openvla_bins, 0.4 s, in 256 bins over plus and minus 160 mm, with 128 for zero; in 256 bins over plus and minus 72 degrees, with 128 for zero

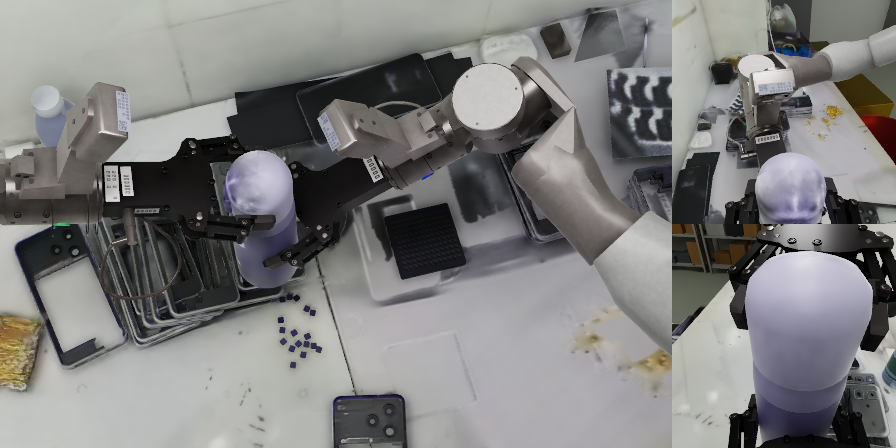R -73 6 948, -86 47 19, -39 -86 35, 62. L -73 -33 855, 95 -2 30, 14 91 -38, 61. Camera 1061, 0 -38 -93

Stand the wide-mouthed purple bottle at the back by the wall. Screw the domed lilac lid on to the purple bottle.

128 125 128 128 128 127 78 128 127 128 128 128 129 70
